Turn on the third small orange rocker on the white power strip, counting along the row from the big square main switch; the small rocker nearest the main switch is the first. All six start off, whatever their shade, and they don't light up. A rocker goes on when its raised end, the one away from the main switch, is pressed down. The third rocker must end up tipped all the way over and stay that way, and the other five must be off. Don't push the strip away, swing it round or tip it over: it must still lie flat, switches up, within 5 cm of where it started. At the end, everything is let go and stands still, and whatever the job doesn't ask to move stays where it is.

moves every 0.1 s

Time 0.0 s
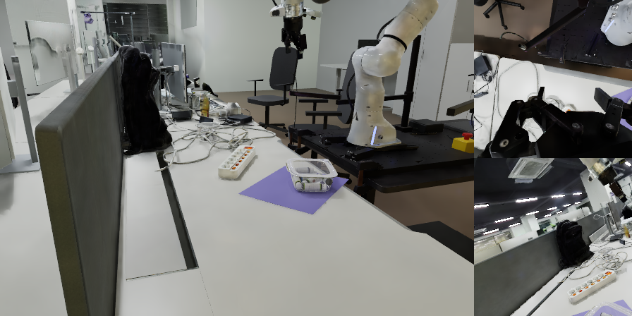C517 R561508638513594530542522412083e672436617

R492508492499496500460
R484516485497493500460
R476525477495489500460
R472531473494488499460
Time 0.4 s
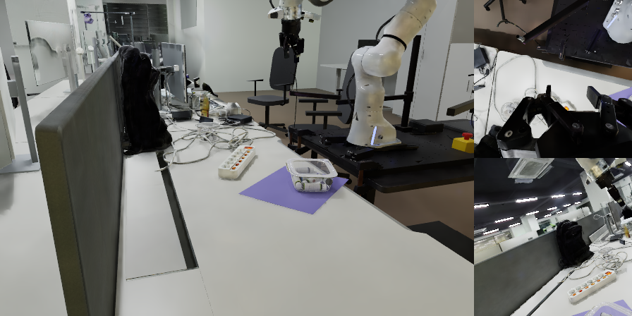C517 R557512634511595530548521415057e670435617

R470533472493487499460
R470533473493487499460
R470533473492487499460
R471532473492487499465
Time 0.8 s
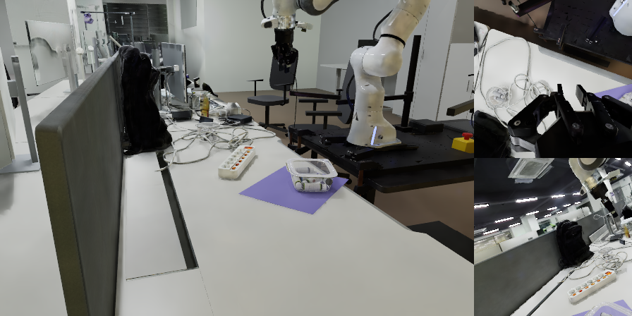C517 R549521625508596526559517421021e661432618

R471532473492487499474
R470532473492486499483
R471532474493486499492
R471533474493487499500
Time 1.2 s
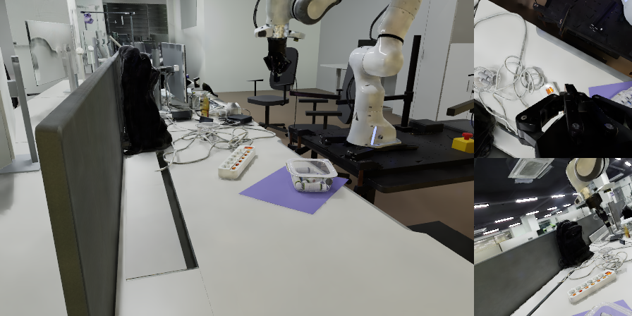C517 R541531617505597522569513429000e651429618

R470533474493487499500
R470532474493487499500
R469532475493487499500
R468532475493487499500
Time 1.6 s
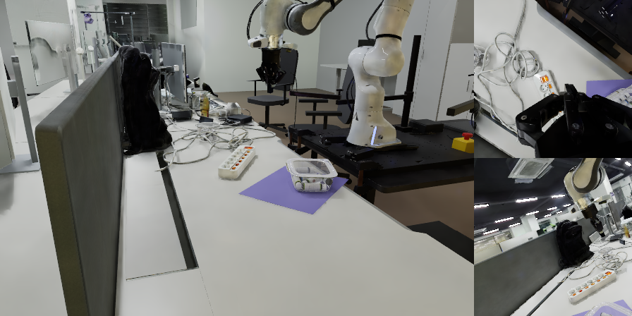C517 R533541609502599517578508438000e641428615

R468532476493487499500
R467533476493487499500
R467533477493487499500
R467533477494487499500
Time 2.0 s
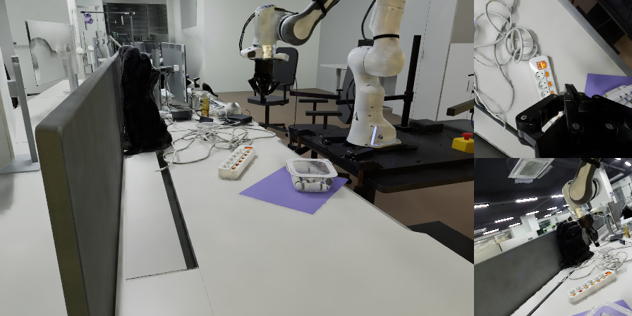C517 R526551602501599510586504449000e629428611

R467535478494487499500
R467536478494487499500
R468537479494487499500
R469538480495487500500
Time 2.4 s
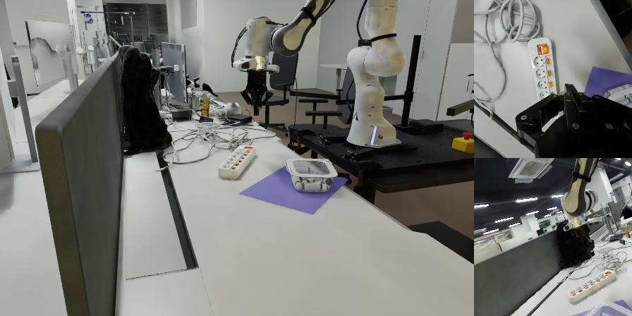C517 R519561595501600505592501460000e617430606

R469540481495487500500
R470540480495487500500
R473540482496491500500
R476537485498495500500
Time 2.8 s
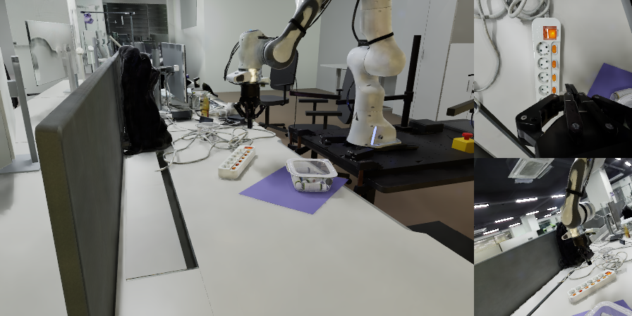C517 R513572589501600501595499470000e605434600

R479533488499497500500
R482528490
R485520493
R488516495
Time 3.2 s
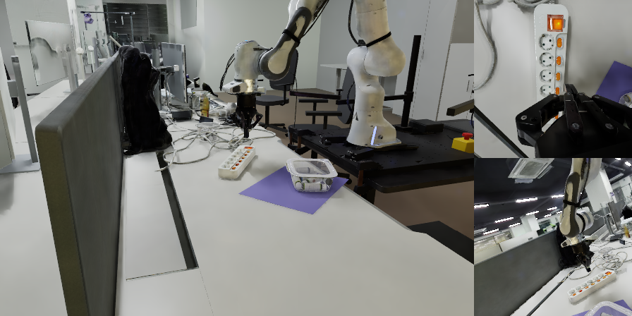C517 R510581587502600502596499472000e597439596

R490513497
R491512497
R492511497
R493511498
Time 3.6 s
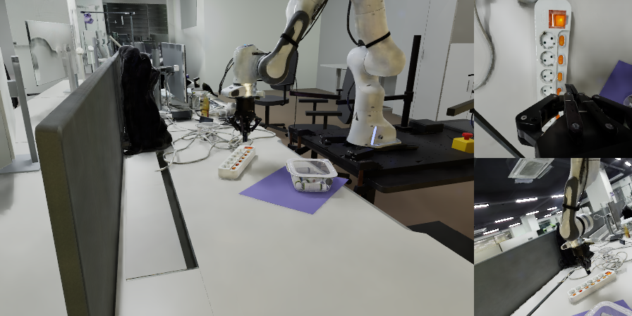C517 R509584586502600502596499472000e595441595

R493511498
R493511499
R493508499
R493505499
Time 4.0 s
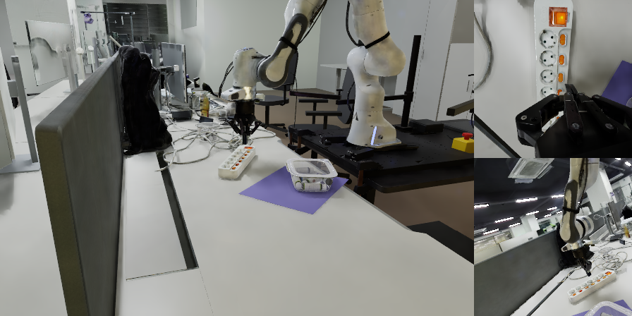C517 R508586586502600502596499472000e593442595

R494503499
R494501499
R495501500
R497501500
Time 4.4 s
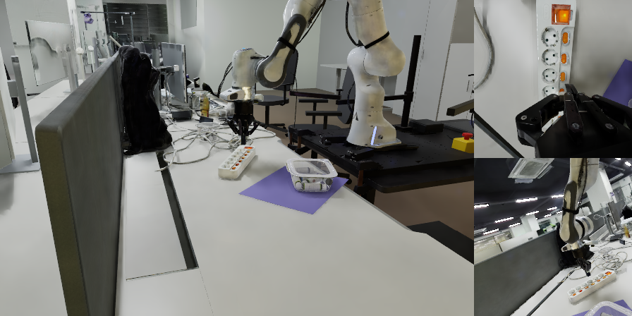C517 R507587586501600500596499472000e592442595

hold
hold
hold
hold
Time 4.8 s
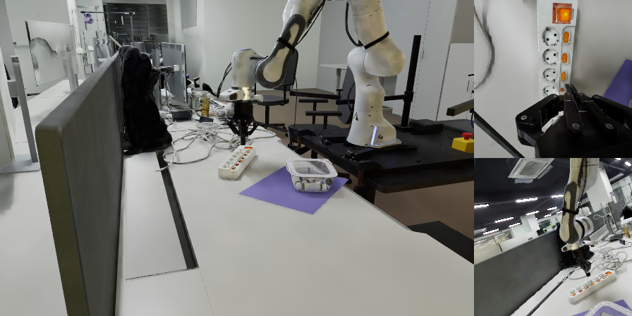C517 R507587586501600500596499472000e591443595

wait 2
R499506499
R498512497
R497520496
R497526495
R497527497
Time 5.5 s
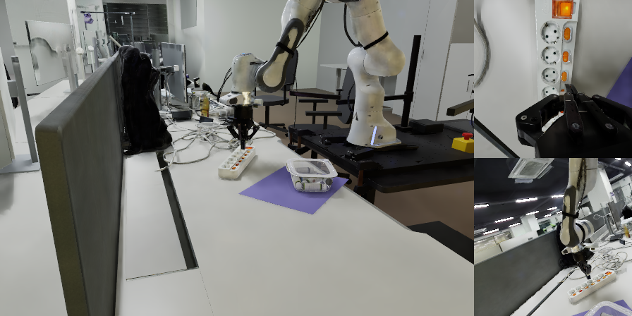C517 R507592584501600500596499472000e589445594

R497525498
R497519500
R497514500
R497510500
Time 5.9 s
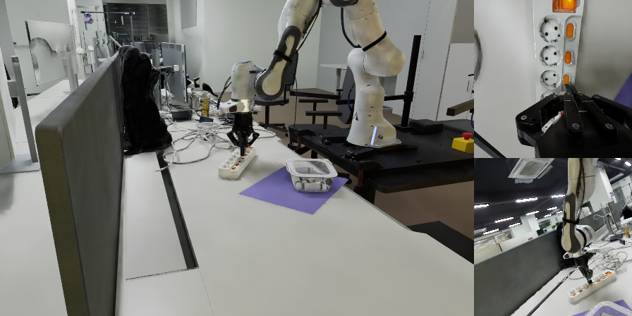C517 R506598584501600500596499472000e585448592

R498508500
R498507500
R499507500
R499507500
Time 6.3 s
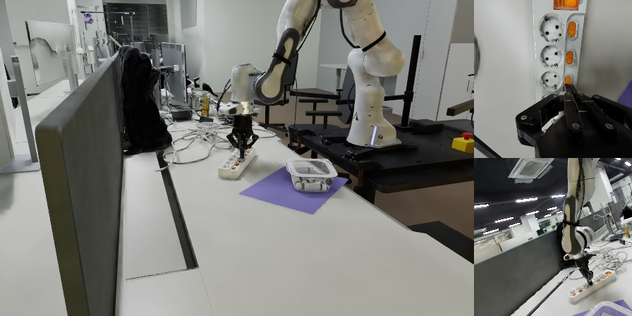C517 R506600584501600500596499472000e584450592

R499506500
R500507500
R500507500
R500508500
R500509500
R500509500
R500509500
R500509501
R500509501
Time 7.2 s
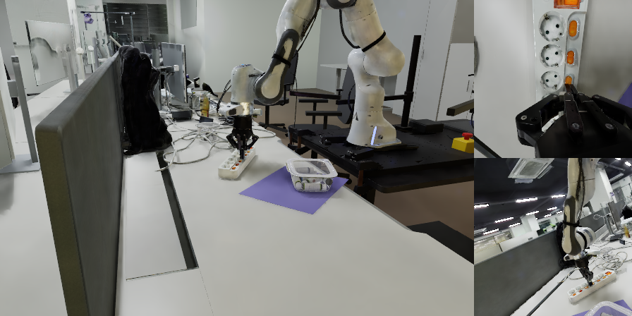C517 R506601584501600500596499472000e583450592

R500503501
R500497501
R500483501
R500468501
R501452501
R504438502
R507439504
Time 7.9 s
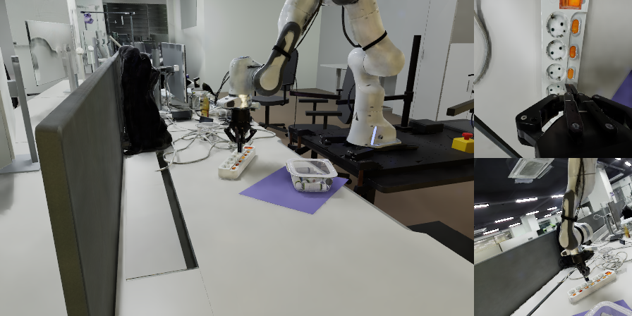C517 R503592583499600498596500473000e587446594

R510446505
R513463505
R514479506502501498500
R515489506503502498500
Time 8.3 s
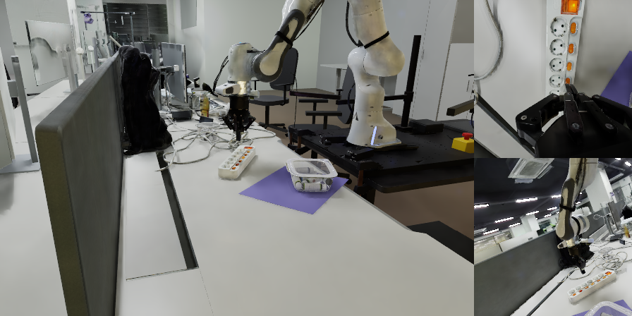C517 R502582582499600497596500473000e593442596

R515493506503502498500
R514493506503501498500
R513492506503501498500
R511492504
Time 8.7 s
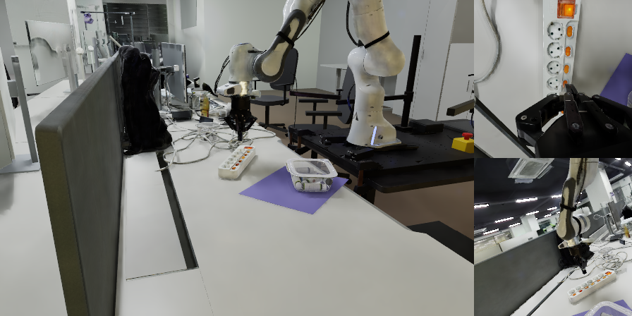C517 R504582583500600499596499473000e594441596

R508492503
R505495501
R502498501
hold
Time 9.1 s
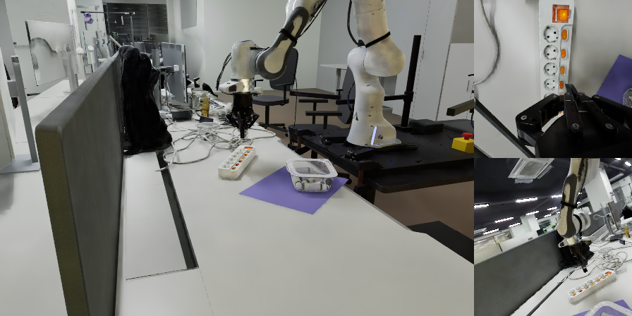C517 R506580584501600500596499472000e596440596

R499502500
R498502500
R498502500
R498502500
R498502500
R498502500
R498502500
R498502500
R498502500500500500540
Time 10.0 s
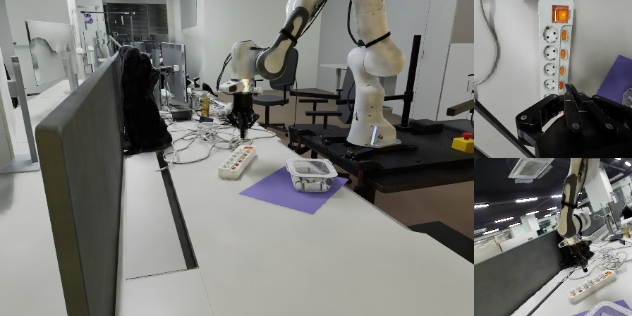C517 R506580584501600500596499472001e596440596

R498502500500500500540
R497501500500500500540
R497500499500500500540
R497500499500500501540
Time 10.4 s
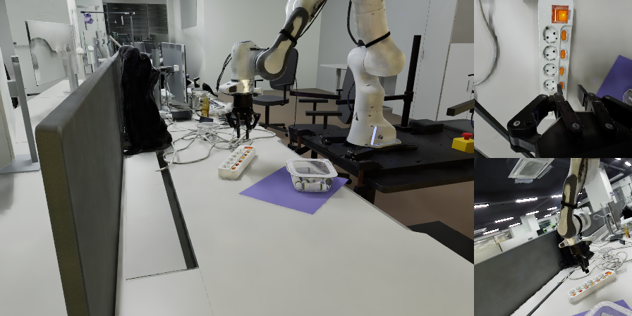C517 R506580584501600500596499472032e596440596

R497500499500500501540
R498500500500500500540
R498500500500500500538
R499500500500500500530
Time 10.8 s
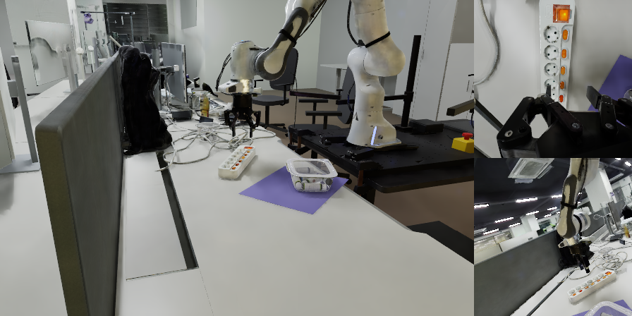C517 R506580584501600500596499472066e595440596

R500500500500500500521
R500500500500500500513
hold
hold
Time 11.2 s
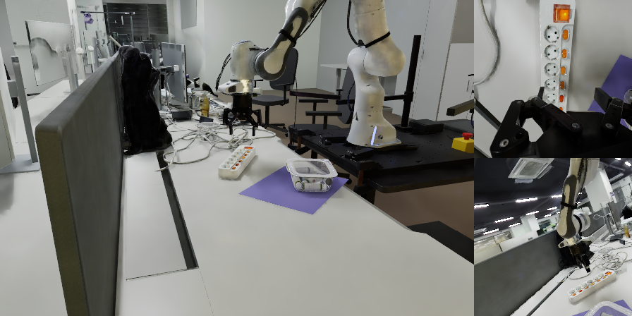C517 R506580584501600500596499472083e595440596

hold
hold
hold
hold
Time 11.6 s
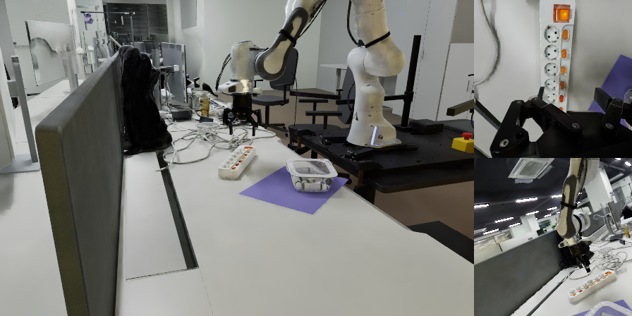C517 R506580584501600500596499472083e595440596

hold
hold
hold
hold
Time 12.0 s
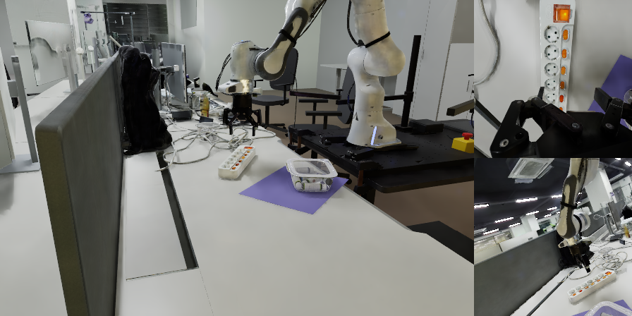C517 R506580584501600500596499472083e595440596

hold
hold
hold
hold
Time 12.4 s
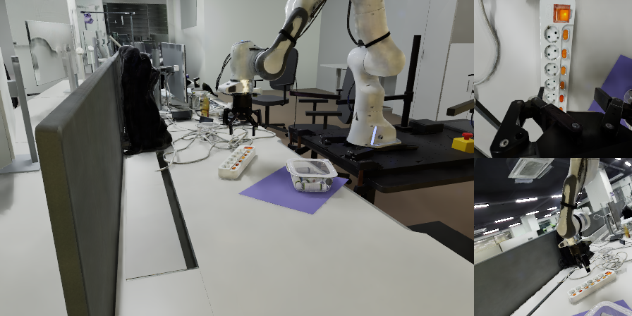C517 R506580584501600500596499472083e595440596

done
